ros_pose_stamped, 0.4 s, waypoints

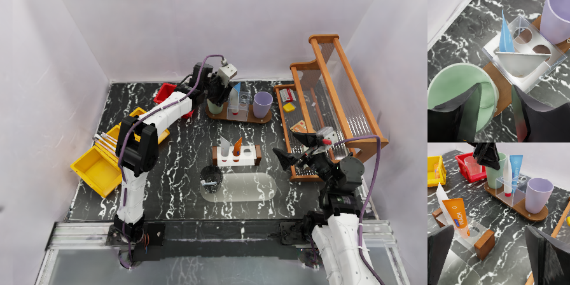R 245 -214 227, 80 60 5, 60 -80 -1, 90. L 517 -17 154, 59 -62 -51, -77 -63 -11, 35. Camera -123 11 849, 51 2 -86, 0 -100 -2
right_pose: {position: {x: 0.2453, y: -0.2135, z: 0.2266}, orientation: {x: -0.654, y: -0.216, z: -0.688, w: 0.232}}
right_gripper: {position: 0.0898}
left_pose: {position: {x: 0.5167, y: -0.0174, z: 0.1541}, orientation: {x: 0.776, y: -0.394, z: 0.464, w: 0.166}}
left_gripper: {position: 0.0349}

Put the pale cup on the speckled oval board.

right_pose: {position: {x: 0.2453, y: -0.2135, z: 0.2265}, orientation: {x: -0.653, y: -0.216, z: -0.688, w: 0.231}}
right_gripper: {position: 0.0900}
left_pose: {position: {x: 0.5144, y: 0.0219, z: 0.2190}, orientation: {x: 0.786, y: -0.357, z: 0.478, w: 0.162}}
left_gripper: {position: 0.0354}
